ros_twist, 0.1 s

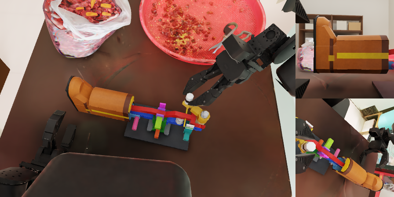R 400 -140 197, -30 63 -72, 90 43 0, 31. L 354 224 117, 99 -14 0, 0 0 -100, 108. Camera 73 -45 819, 45 4 -89, 9 -100 0

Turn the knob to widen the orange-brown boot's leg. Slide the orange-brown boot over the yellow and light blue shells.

right_twist: {linear: {x: 0.072, y: -0.152, z: 0.175}, angular: {x: 0.00, y: -0.01, z: -0.04}}
right_gripper: {position: 0.037}
left_twist: {linear: {x: 0.000, y: 0.000, z: 0.000}, angular: {x: 0.00, y: 0.00, z: 0.00}}
left_gripper: {position: 0.108}
